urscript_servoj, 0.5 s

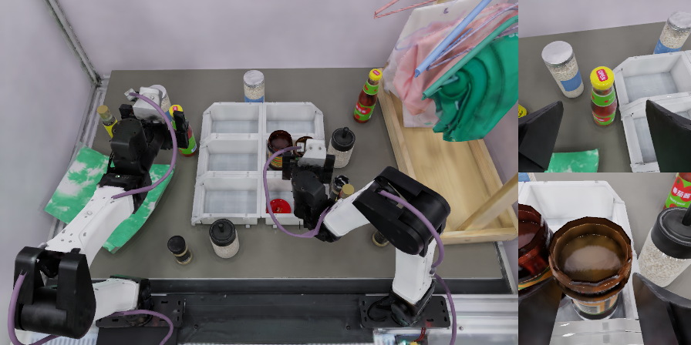R joints 46 108 36 62 51 7, 376 -97 94, 99 -8 -14, -8 -100 2, 73. L joints -9 70 40 20 0 1, 406 247 224, 97 -14 -19, -15 -99 -1, 86. Camera -166 7 969, 49 2 -87, 0 -100 -2
servoj([0.8108, 1.8843, 0.6216, 1.0735, 0.8838, 0.1178]) # right
rq_move(41) # right
servoj([-0.1502, 1.2263, 0.6958, 0.3447, 0.0032, 0.0137]) # left
rq_move(2) # left

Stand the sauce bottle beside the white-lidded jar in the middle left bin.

servoj([0.8115, 1.8893, 0.6271, 1.0903, 0.8917, 0.1166]) # right
rq_move(39) # right
rq_move(0) # left
